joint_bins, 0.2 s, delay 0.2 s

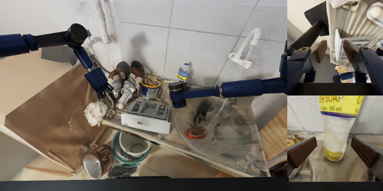R joints -15 71 -76 14 79 113, 675 -256 67, 87 -27 -40, -30 -95 -1, 75. L joints -3 56 -61 -139 82 -112, 467 161 133, -35 -43 -83, 93 -29 -24, 39. Torso joints 131. Base. Camera 21 -2 619, 71 -1 -71, -1 -100 0

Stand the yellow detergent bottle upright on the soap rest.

130 128 110 129 145 131 255 128 128 128 128 128 128 135 128 128 128 128
